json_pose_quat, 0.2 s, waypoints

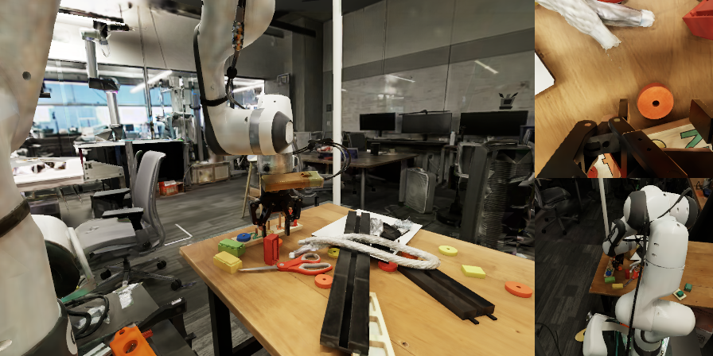R 490 194 31, -1 0 -100, -93 36 1, 56. Camera 76 -304 319, 60 77 -21, 78 -62 -3
{"arm": {"position": [0.490, 0.194, 0.031], "rotation": [0.001, 0.568, -0.823, -0.003], "gripper": 0.056}}

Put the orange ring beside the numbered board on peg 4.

{"arm": {"position": [0.492, 0.196, 0.017], "rotation": [0.003, 0.564, -0.826, -0.001]}}
